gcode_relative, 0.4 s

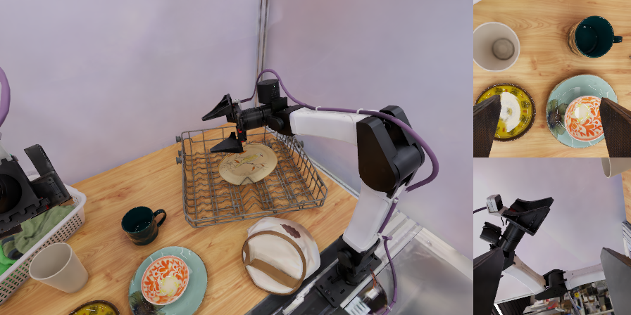R 404 -140 303, 40 91 -14, -28 -2 -96, 83. L 353 232 328, 67 -10 -74, 1 -99 14, 83. Camera -47 89 684, 60 -41 -68, -57 -82 0

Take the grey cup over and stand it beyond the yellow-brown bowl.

M2
